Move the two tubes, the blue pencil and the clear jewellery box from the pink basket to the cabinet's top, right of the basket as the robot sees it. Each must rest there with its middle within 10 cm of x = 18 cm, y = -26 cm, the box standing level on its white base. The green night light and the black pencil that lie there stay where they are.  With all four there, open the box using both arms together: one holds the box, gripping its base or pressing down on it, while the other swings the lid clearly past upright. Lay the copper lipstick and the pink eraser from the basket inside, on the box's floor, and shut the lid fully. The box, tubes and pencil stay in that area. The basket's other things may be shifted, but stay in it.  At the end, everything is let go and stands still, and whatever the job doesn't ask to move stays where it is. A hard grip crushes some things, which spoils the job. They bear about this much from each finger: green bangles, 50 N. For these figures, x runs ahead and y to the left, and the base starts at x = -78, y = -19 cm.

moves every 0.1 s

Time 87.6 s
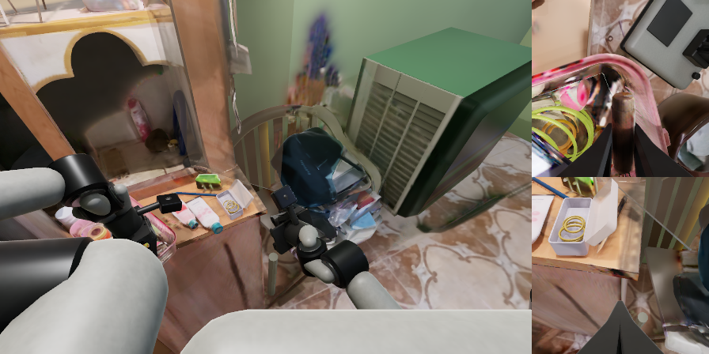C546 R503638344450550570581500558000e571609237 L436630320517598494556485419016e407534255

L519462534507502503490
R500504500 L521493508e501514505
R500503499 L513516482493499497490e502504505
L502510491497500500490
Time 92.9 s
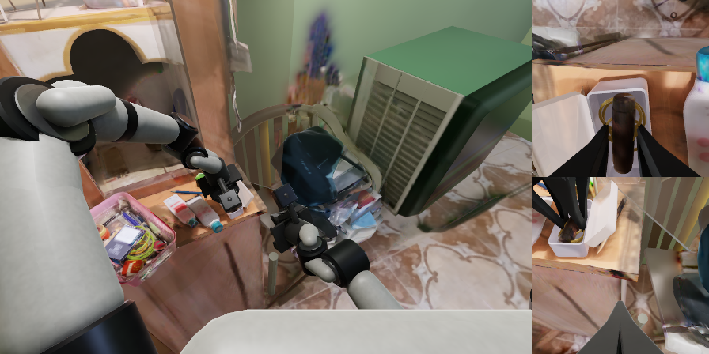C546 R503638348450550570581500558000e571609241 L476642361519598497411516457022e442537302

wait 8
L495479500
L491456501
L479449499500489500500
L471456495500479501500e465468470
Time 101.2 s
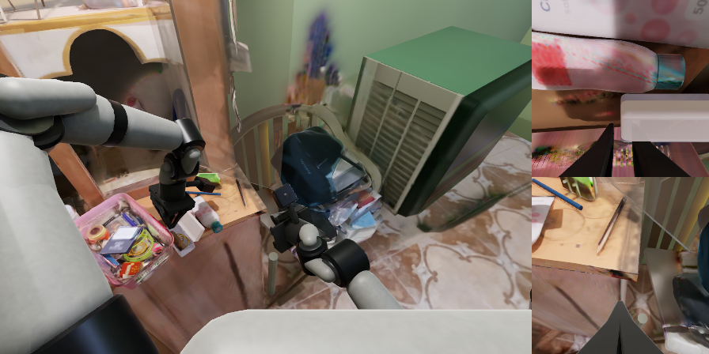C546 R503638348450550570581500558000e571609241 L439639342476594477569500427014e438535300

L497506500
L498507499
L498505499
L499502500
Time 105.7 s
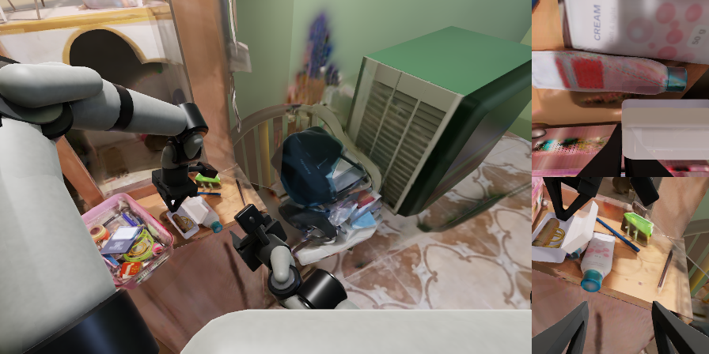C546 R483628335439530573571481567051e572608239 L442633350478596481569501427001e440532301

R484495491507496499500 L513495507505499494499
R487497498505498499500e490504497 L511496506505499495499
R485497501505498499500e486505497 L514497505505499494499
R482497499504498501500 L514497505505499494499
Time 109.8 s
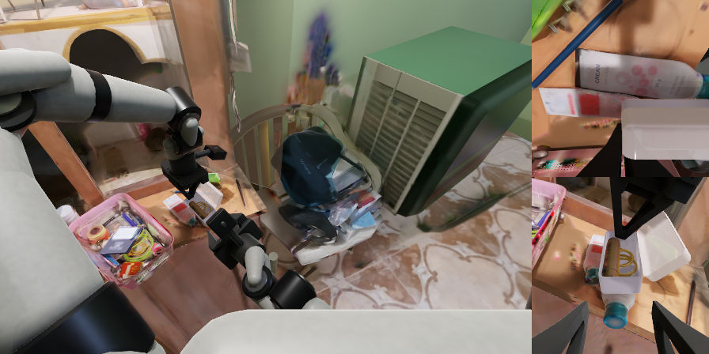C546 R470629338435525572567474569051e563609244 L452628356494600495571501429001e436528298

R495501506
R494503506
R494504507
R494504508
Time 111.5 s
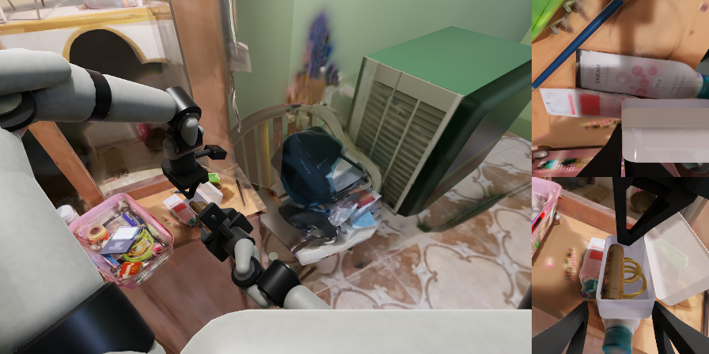C546 R465632344435525572567474570046e558609249 L452628356494600495571501429001e436528298

R501498502501500501479
R500499500501500501488
R499500499500500501491
R499501499500500500491
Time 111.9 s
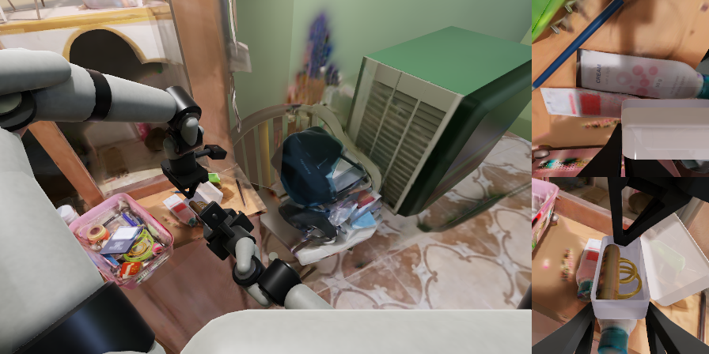C546 R465631344435524572567474569040e558609250 L452628356494600495571501429001e436528298

R499501498500500500491 L499502499
hold
hold
R500502500
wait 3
L500501500500500500514
L500501500500500500513
L500501500500500500511
hold
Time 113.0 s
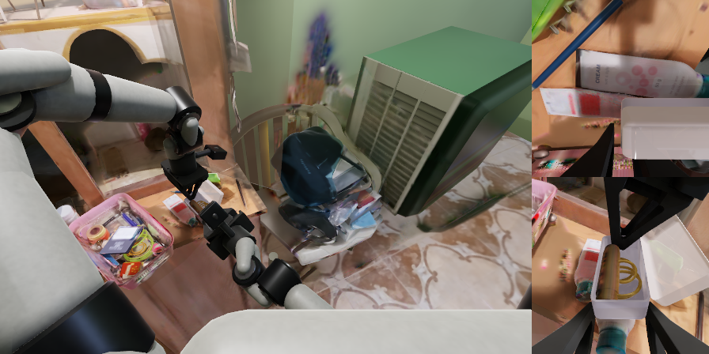C546 R465631344436524573568474569040e558609250 L452628356494600495571501429013e436528297

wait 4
L501488501
L502474501
L495470494502504498506
L489473486504508496506
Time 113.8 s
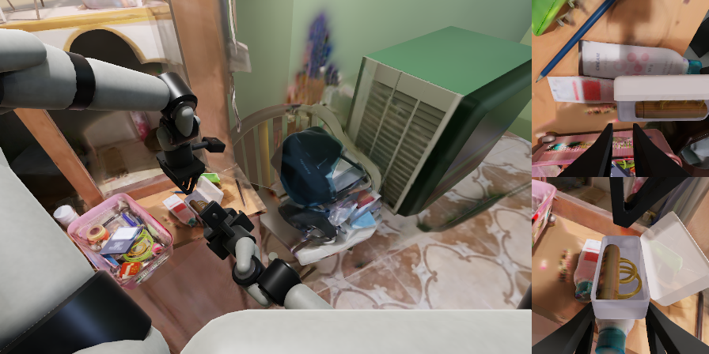C546 R465631344436524573568474569040e558609250 L451620354494600496567501426017e433523294

Re502501502 L490487488503505496500e480488479
R506501504497502502490 L487497484503506495500
R511501508495505504490 L484502478504510495500
R510501507497504503490e500502498 L489501483502506496500e478501475
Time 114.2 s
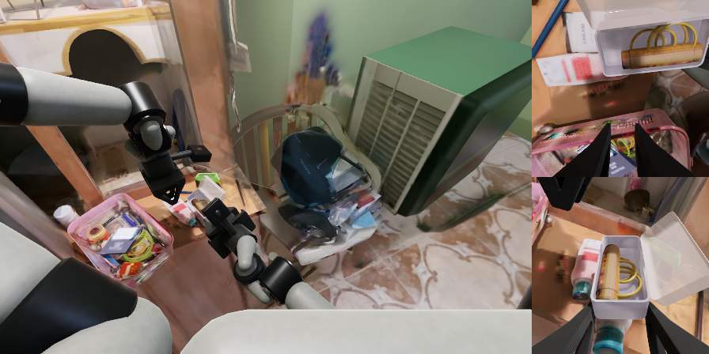C546 R467631346436525573570478568040e558609250 L445620345500600499560499420019e423520283

R508500506498504502490 L494499492502504496500
R510500507496505503490 L490498487504508496500
R510500507497504503490e500502499 L490501486502506496500e483503476
R513499510497505504490 L491501483503507494500
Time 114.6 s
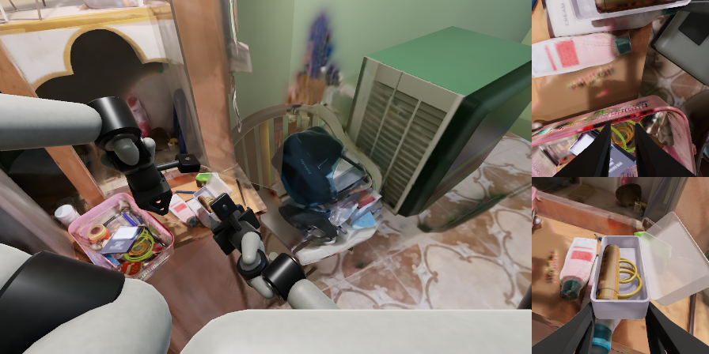C546 R469631347439526574573484566040e557610249 L441620339504600502552499415019e416521273

R511500508497505503490 L489498487504508496500
R516500512496507504490 L489501480504509494500
R509500507497505503490e499502500 L495497492504507496500e495491482
R511500508496505504490 L492496490505508495500
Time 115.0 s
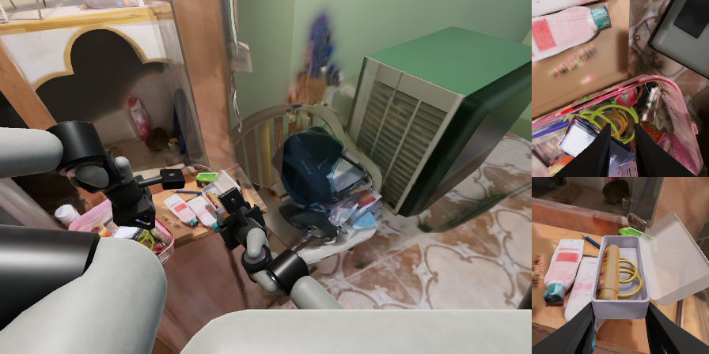C546 R473632350442527577578491562040e557610248 L437622331512599504543498410019e412520264

R510500508496505503490 L491497490505509496500
R509499507498504502490e500501501 L490497494503504500500e505483495
R508505506498504503490 L495506504504504500500
R511511507497504503490 L495521499503503500500
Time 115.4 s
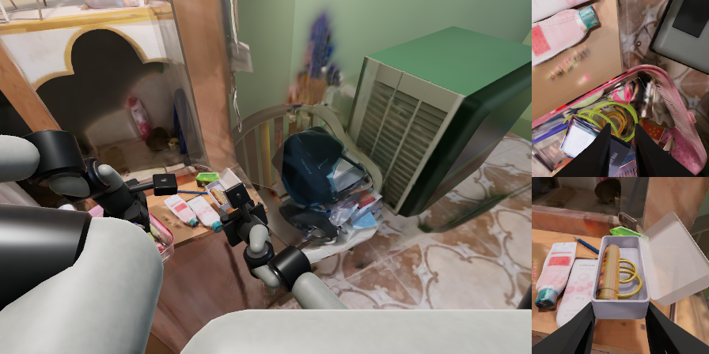C546 R476632353444528578581496559040e556610249 L435623329515599506536501407019e413515262

R512514509497505502490 L495529493501502499500
R506511504497503501490 L497520495
R502505500e500501500 L497508500e499506501
R503508501 L497509502
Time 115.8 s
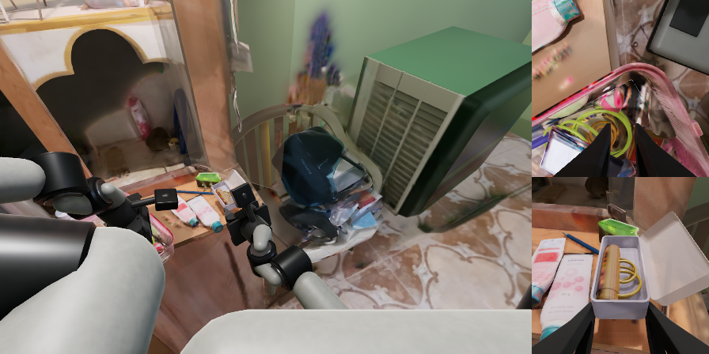C546 R477634354446529579582499557040e555610249 L435630327517598506534499406019e411520262

R503513501 L498512504
R503515500 L499515502
R503511501 L498514501
R502508502 L497511502
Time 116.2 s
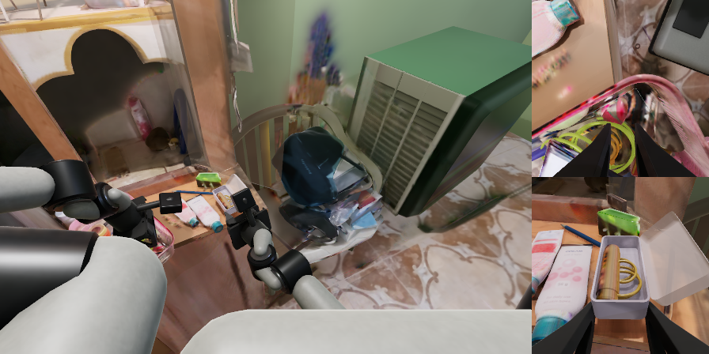C546 R477638354446530579582499557040e555610249 L436634327517598506534500406019e410525262

R503508502 L496509501
R503508502 L497506500
R502508502 L496503501
R502509501 L496501502
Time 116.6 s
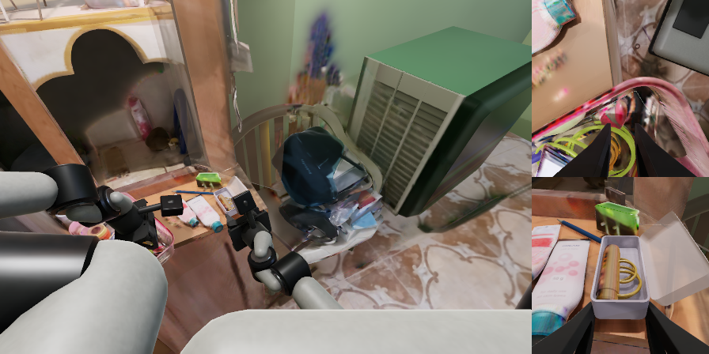C546 R478641354446530579582499557040e555610249 L436635327517598506534500406019e410526262

R502507501 L496501502
R503504502 L496501502
R503502502501501500514 L496501502
R503502501501501500509 L497502501
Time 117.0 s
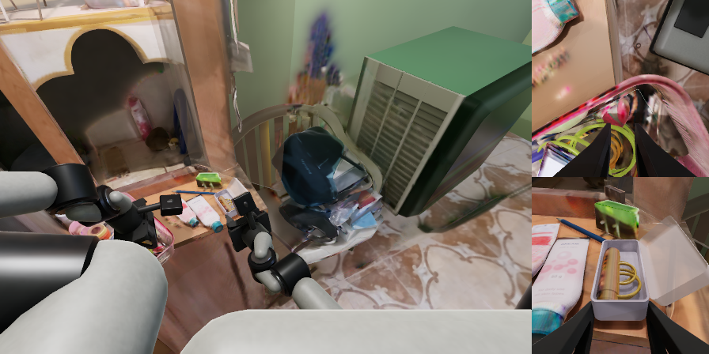C546 R478641354446529579583499556045e555610249 L435635327517598507534500406019e410526262

R502503501500501500506 L498502501
R502504500 L499502501
R502504500
R501503499
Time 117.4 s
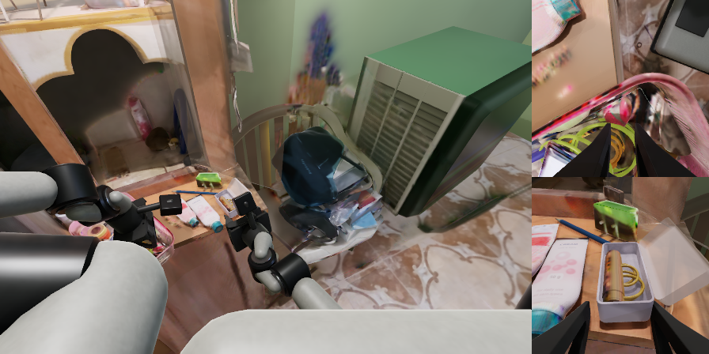C546 R478642354446529579583499556048e555610249 L435635328516598507534501406019e409527262

R501503500
R501502500
hold
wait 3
R504501495 L501506500
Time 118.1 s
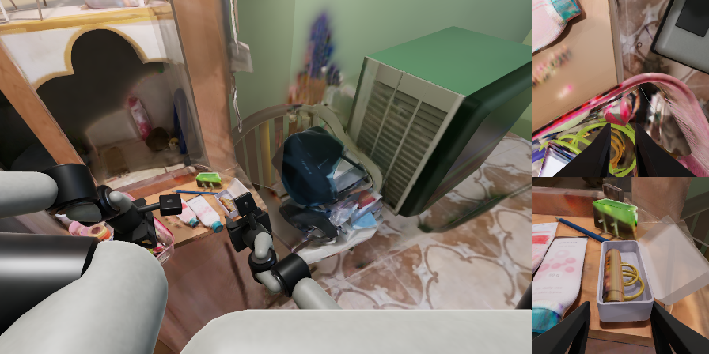C546 R478642354447529579583500556048e555610248 L435635328516598507534501406019e409528262

R508501490 L502511500500499500500
R510501486 L503514498
R509501486 L504516496499498500500
R511500487499499500460 L504515497
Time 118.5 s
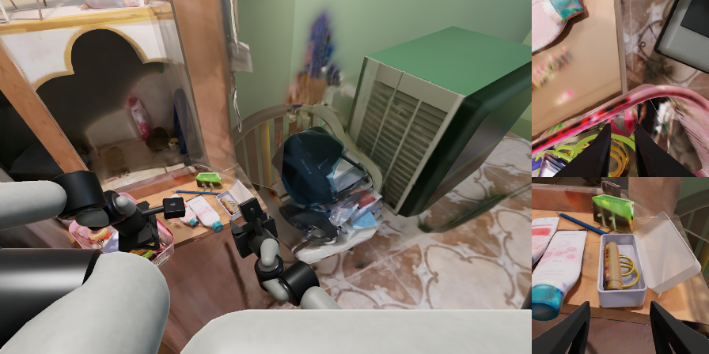C546 R482642350447529580583499556041e558610244 L435640329515599509536503407019e408534261

R514500488498499499460 L505516496499498499500
R520499493495497497467e513501488 L504512495
R527498498493496495488e516500492 L502508494
R531495502492496494500 L501508492497500499488
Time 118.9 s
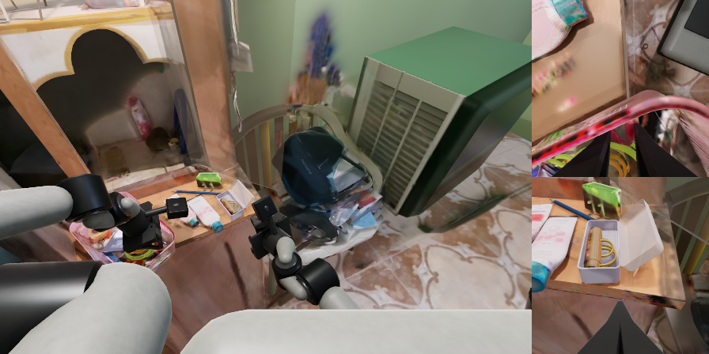C546 R491641348446538575581499558000e564610241 L436641330515598510537503407016e408538260

R529495500492495494500 L501508492497500499488
R529493503493495494500 L500507493498499499495
R530492505493496494500 L500508493
R516494502496497497500 L498493492
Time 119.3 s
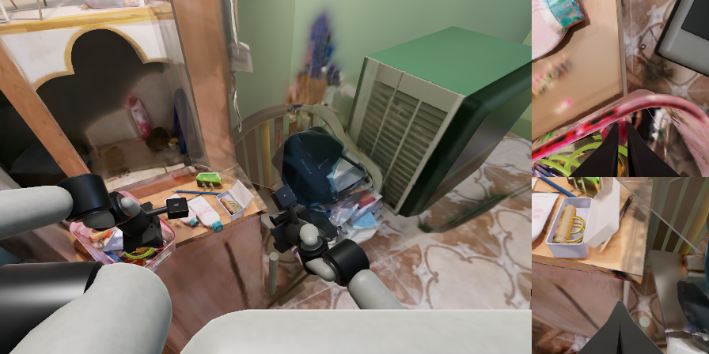C546 R503639349447550569579499562000e572609243 L436641329516598509537502407006e408537260

R504496501 L495478491e507455509
R498500499 L496477496e507461508
R497499499 L501471508503502501500
R497499498 L503473505
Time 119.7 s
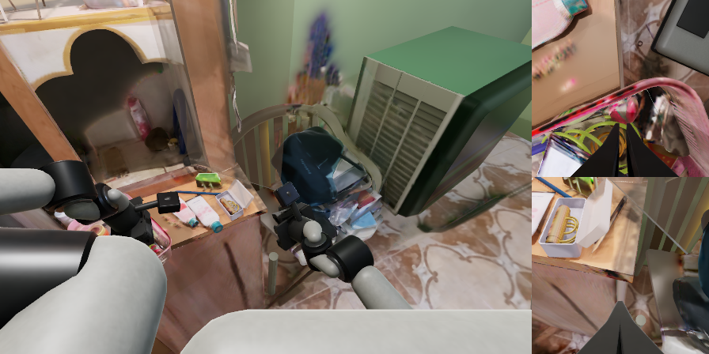C546 R504639349447550568578499562000e573608243 L434633327515599507538500408005e410525262

R497500498 L505476500
L502484504
L508491504
Re504499504 L512495503
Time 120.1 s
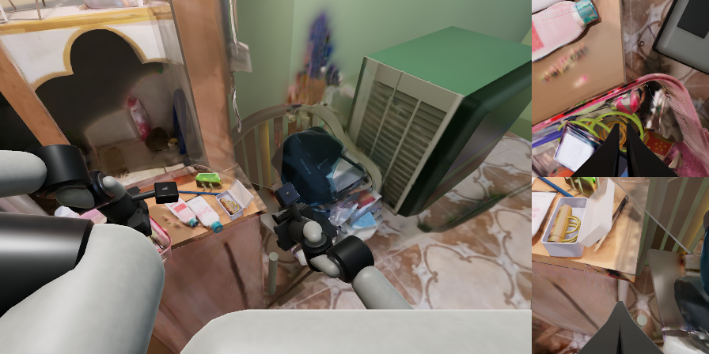C546 R504639349446550567578500563000e574608243 L435626329514599509538503407005e411519262

Re505499504 L514495504
L512498501
L512499499
L511499499
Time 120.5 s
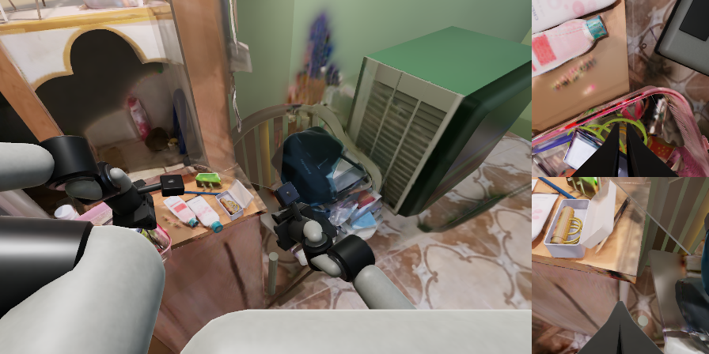C546 R504638349446550567578500563000e575608244 L438624332514599509538503407005e411521262

L511499500
L511499500
L510500498
R500502500 L508501496
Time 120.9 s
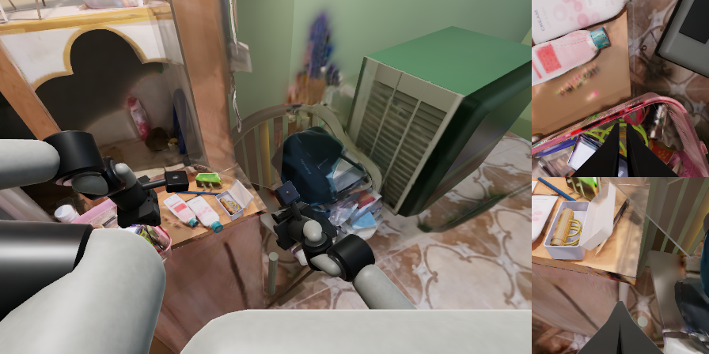C546 R504638349446550568578500563000e575608244 L439623333514599509538503407005e410522262

R500502500 L505502496
R500502500 L505501496
R500503499 L505501496
R500502499 L505501497
L503502497
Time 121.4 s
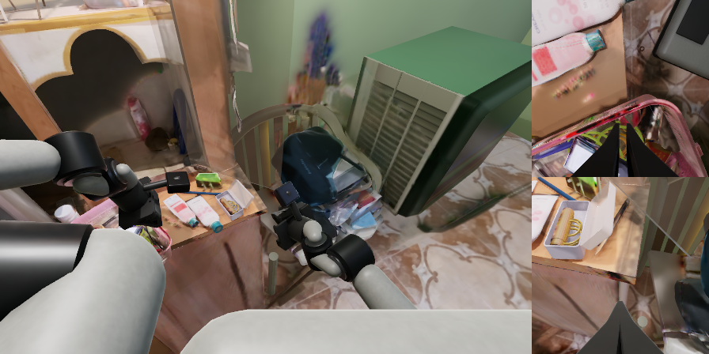C546 R504638349446550568578500563000e575608244 L440623332515599508538502407005e410522262

L502501498
hold
hold
hold
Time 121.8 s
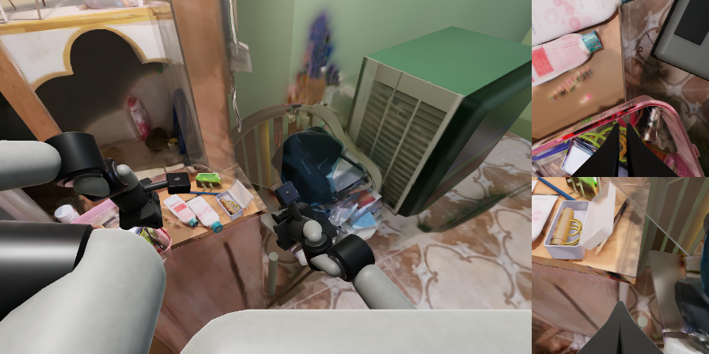C546 R504638349446550568578500563000e575608244 L441624332516598508538501407005e410522262

hold
L493505492503507501516
L486510484506514503516
L485505491506510504510
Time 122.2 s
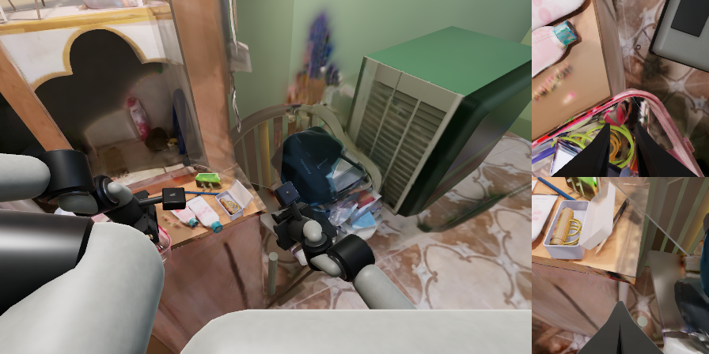C546 R504638349446550568578500563000e575608244 L439627326516598508528503404020e412517262

L489504499506508504500
L490509497506509503500
L489514491504508503500
L492510495502505502500
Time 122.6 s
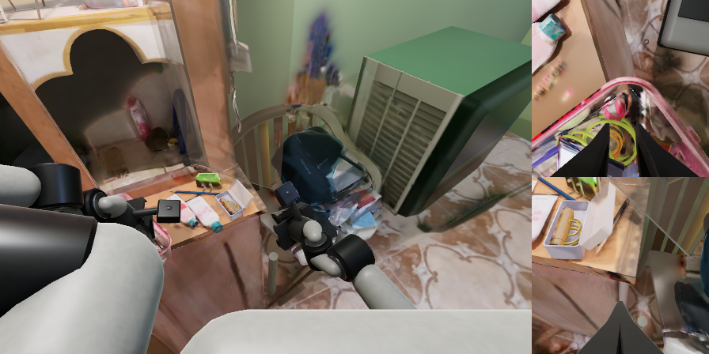C546 R504638349446550568578500563000e575608244 L437629324515598512517509402020e413514263

L495508501502502502500
L496510504
L497511504
L497510504
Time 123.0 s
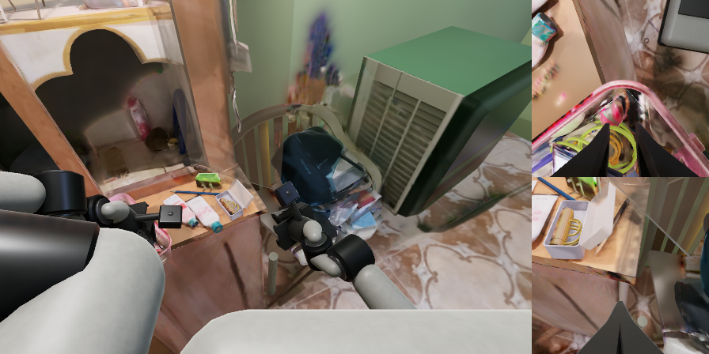C546 R504638349446550568578500563000e575608244 L437632323515598512516509402020e413517263

L496509504
L496509505
L496509504
L497506504
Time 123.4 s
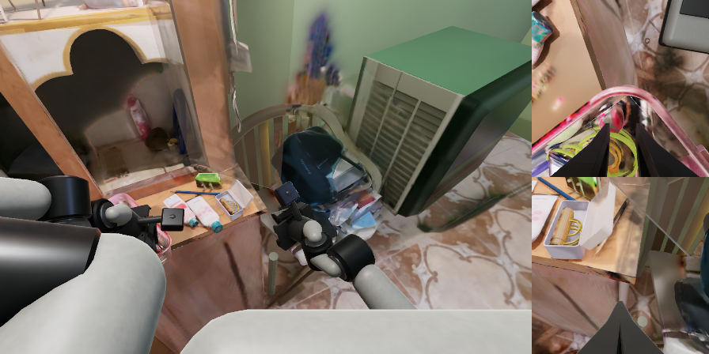C546 R504638349446550568578500563000e575608244 L437635324515598512516510402020e412520263

L496504503
L496502504
L495502503
L496502503
L496502503
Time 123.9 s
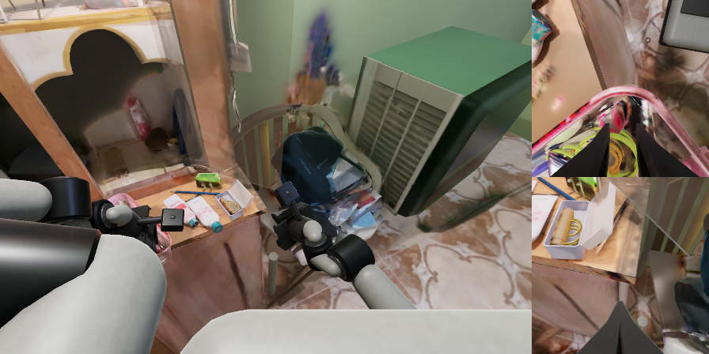C546 R504638349446550568578500563000e575608244 L437635324514598512516510402020e411520263

L497501503
L498501502
L499501502
hold
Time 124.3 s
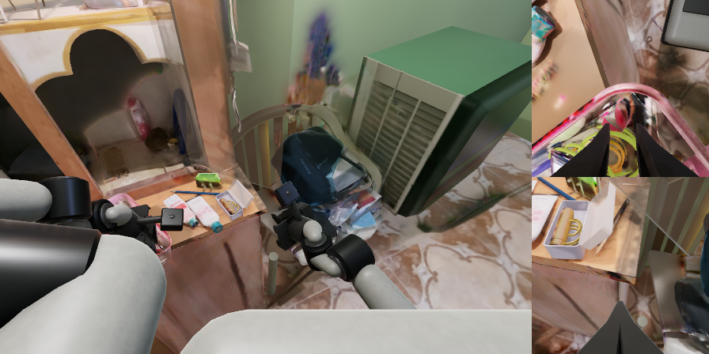C546 R504638349446550568578500563000e575608244 L436635325514598513516511402020e411521263

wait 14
L499507501
L499511502
L499513500
L501512498
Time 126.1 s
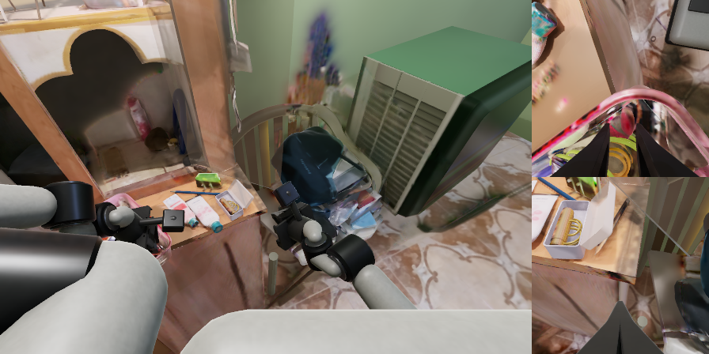C546 R504638349446550568578500563000e575608244 L436638326513598515516513402020e410525263

L501510499
L501509497
L501509497
L501510498
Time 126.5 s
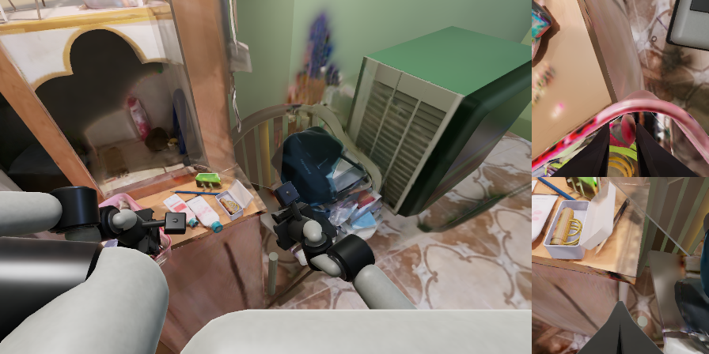C546 R504638349446550568578500563000e575608244 L436641327513598515516513402020e409528262

L502509498
L501507496
L501504496
L500502498
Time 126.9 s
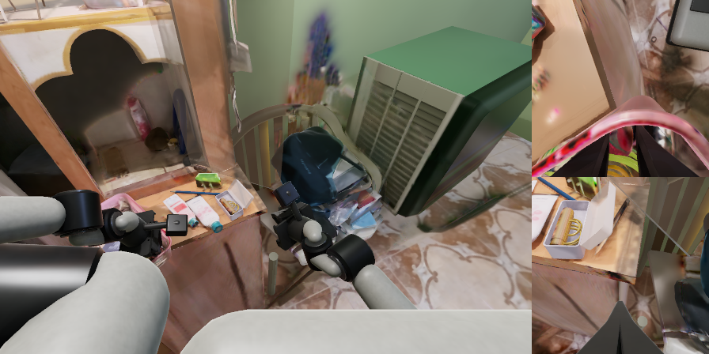C546 R504638349446550568578500563000e575608244 L436643327514598515516513402020e409531262

L500501498
L500501498
L500502498
L500502498
hold
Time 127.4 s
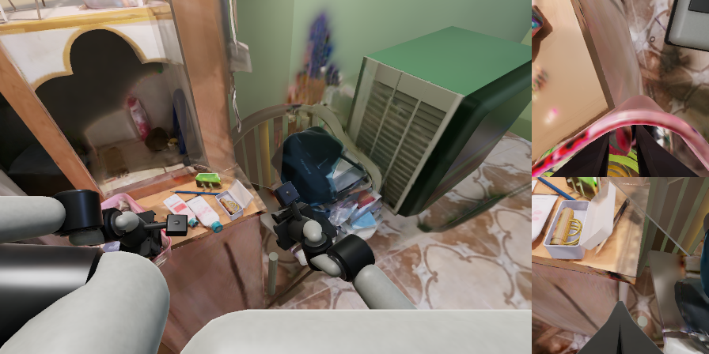C546 R504638349446550568578500563000e575608244 L436643326514598514516512402020e409531262

hold
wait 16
L500501500500500500487
L500501500500500500487
L500501500500500500494
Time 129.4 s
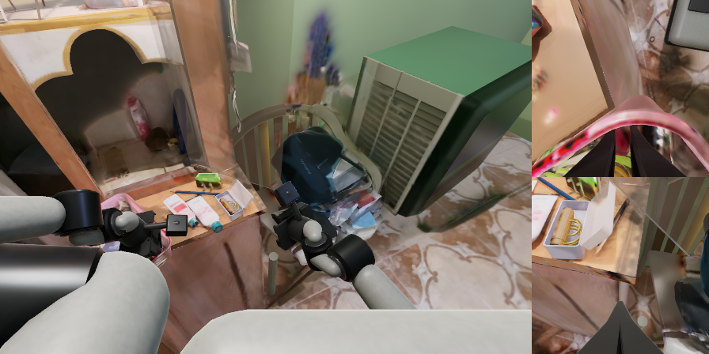C546 R504638349446550568578500563000e575608244 L436643326514598514516512402011e409530262

hold
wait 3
L500501500500500500505
L498485498
L496469496
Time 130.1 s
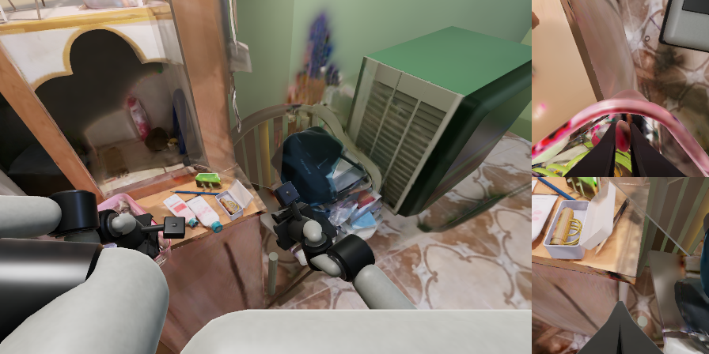C546 R504638349446550568578500563000e575608244 L435641323514598511517508402011e410527262

L498456505
L501454513504501501500
L507471510
L511486509
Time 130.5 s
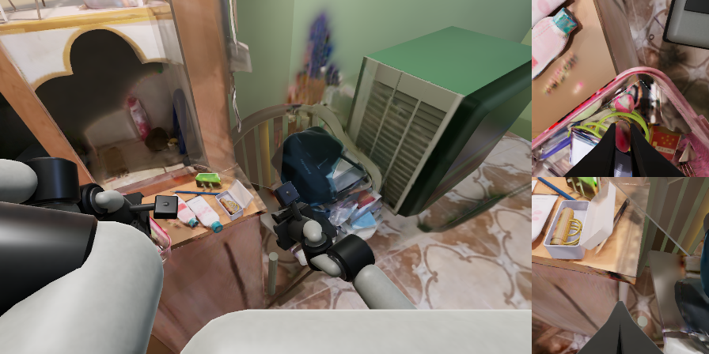C546 R504638349446550568578500563000e575608244 L435627327512598514516512402011e414513263

L512494508
L511496506
L510497504
L510498503
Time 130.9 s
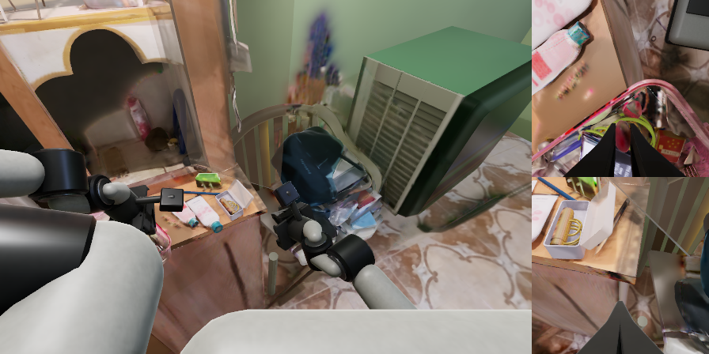C546 R504638349446550568578500563000e575608244 L438624329512598514516512402011e414513263

L510498504
L509498504
L508499502
L507501500
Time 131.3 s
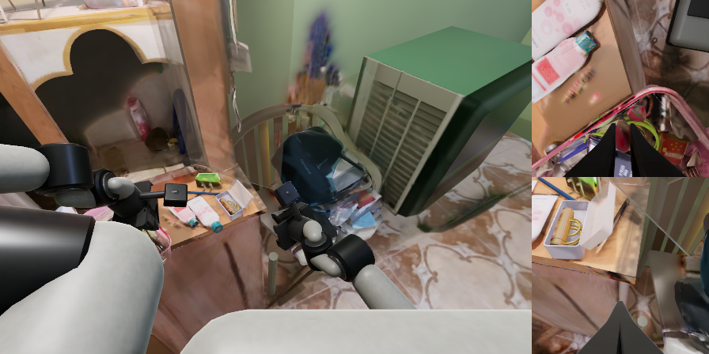C546 R504638349446550568578500563000e575608244 L439623331512598515516512402011e413514263

L505501499
L505501498
L505501498
L504501499
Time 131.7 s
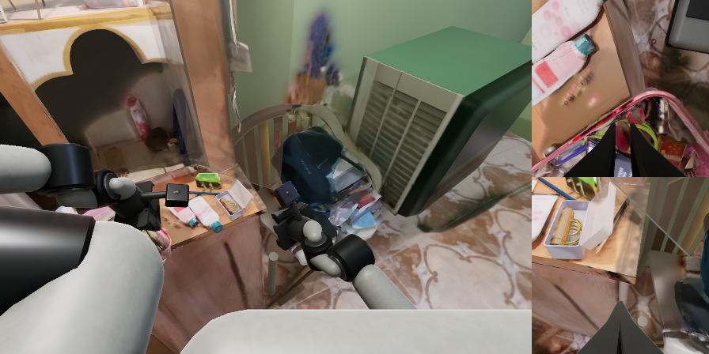C546 R504638349446550568578500563000e575608244 L440623331513598514516512402011e413515263

L502501500
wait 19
L513502512500513502500
L527502524501526503500
L532505528502532504500
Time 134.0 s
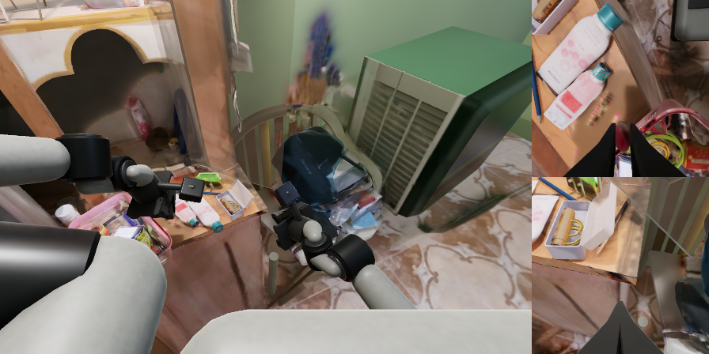C546 R504638349446550568578500563000e575608244 L448621338513598514491515402011e412521266

L530511523500531504500
L529512523500530504500
L528514522499531505500
L529512524499532506500
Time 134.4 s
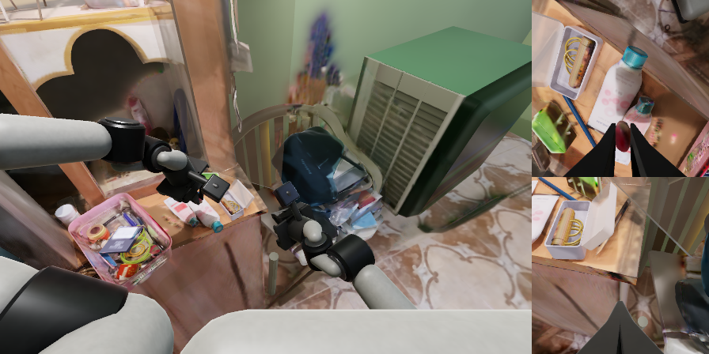C546 R504638349446550568578500563000e575608244 L461623349513599510449515415011e418527277

L530508527501532506500
L531509529502532506500
L531510530502531506500e543501543
L522525520501520504500e535511534
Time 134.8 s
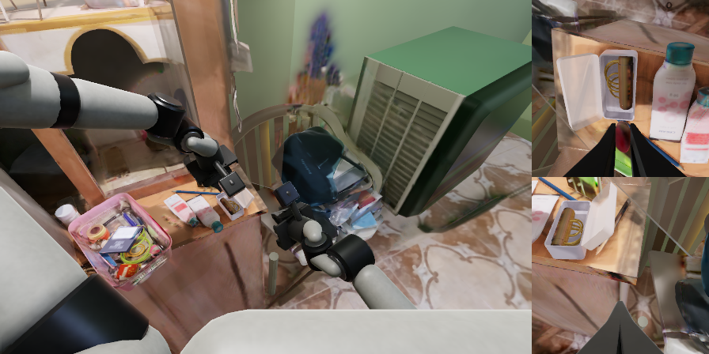C546 R504638349446550568578500563000e575608244 L473625360510599507419512443011e431526293

L513538510501510502500
L504531501500503500500
L501514499
L499499504
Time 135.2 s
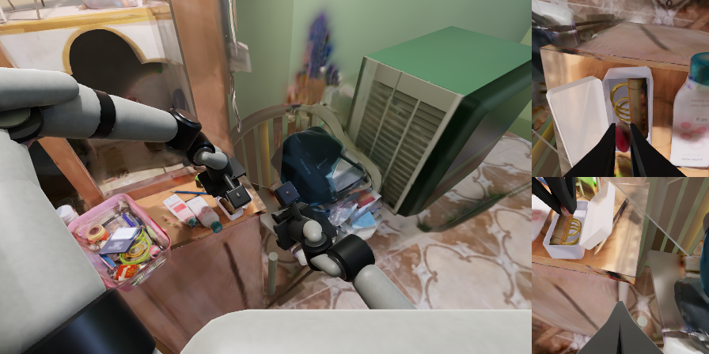C546 R504638349446550568578500563000e575608244 L476635360509599505416511447011e436532298

L499497505
L499498505
L499499504
L499500502
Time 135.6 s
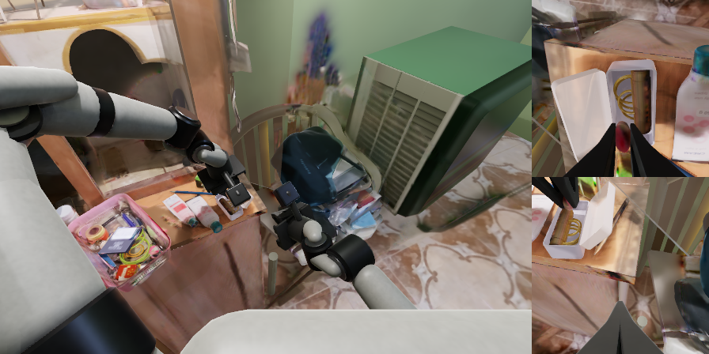C546 R504638349446550568578500563000e575608244 L476634361510599507416512447011e436531298

hold
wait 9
L500505501
L500508501
L500509501
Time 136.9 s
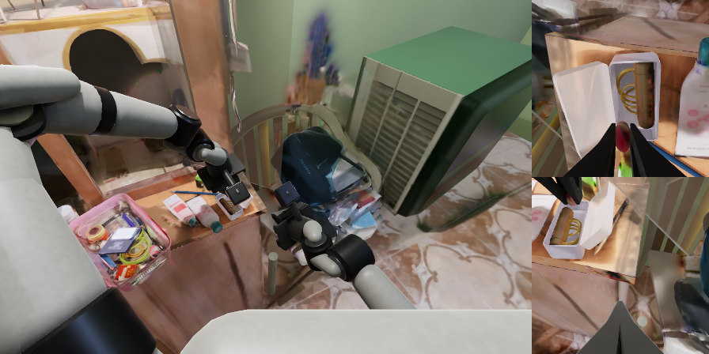C546 R504638349446550568578500563000e575608244 L475634363509599508416512448011e436532298

L500512498
L500512499
L500511499
L500508498
